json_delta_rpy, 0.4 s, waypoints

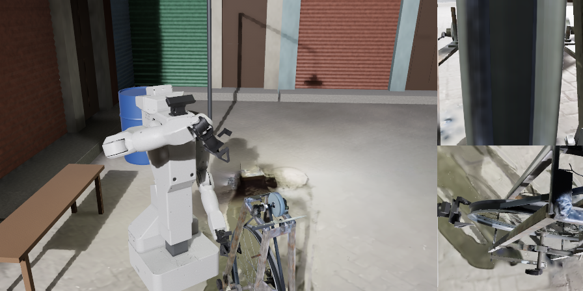R 636 -48 1163, 4 56 -83, 100 -7 0, 89. L 486 137 458, 98 -21 5, -21 -98 0, 83. Base. Head 0 41. Camera 2044 -983 1840, -79 51 -34, 54 84 0

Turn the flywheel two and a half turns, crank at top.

{"right": {"grip": 1.00}, "left": {"position": {"x": 9.0, "y": -0.7, "z": -23.8}, "rotation": {"roll": -0.7, "pitch": -3.8, "yaw": 0.2}, "grip": 0.44}}
